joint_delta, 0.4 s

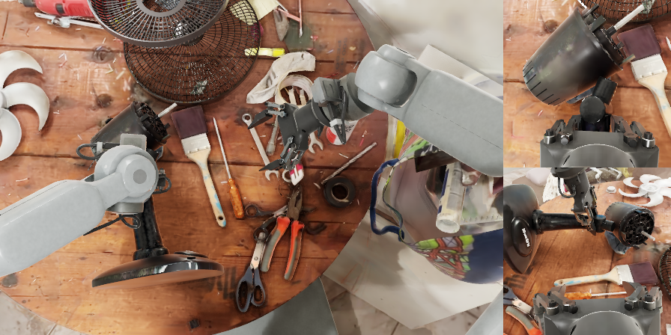R joints 25 28 -79 89 50 -5 -53, 480 -140 180, 3 69 -72, 100 -3 0, 89. L joints -24 -60 82 -93 -137 30 -58, 508 89 91, 29 2 -96, -27 -96 -10, 41. Camera 162 -40 1202, 27 -8 -96, -28 -96 0

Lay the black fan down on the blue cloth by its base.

R500500500500500500500501 L471476540522487504539459
